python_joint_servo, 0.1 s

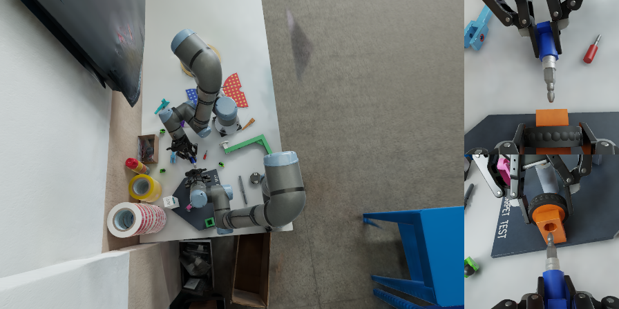R joints -73 -97 -155 -8 136 -55, 278 -160 54, -9 72 -68, 95 -14 -27, 23. L joints -107 -95 -139 -31 61 81, 291 -58 55, -7 -49 -87, -99 15 0, 57. Camera 219 244 1429, -11 -24 -96, -91 42 0
right.servo_j([-1.280, -1.698, -2.698, -0.137, 2.368, -0.953])
right.gripper.move(0.023)
left.servo_j([-1.864, -1.652, -2.434, -0.546, 1.061, 1.406])
left.gripper.move(0.057)

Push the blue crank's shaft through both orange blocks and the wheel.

right.gripper.move(0.001)
left.servo_j([-1.864, -1.662, -2.436, -0.533, 1.061, 1.405])
left.gripper.move(0.016)
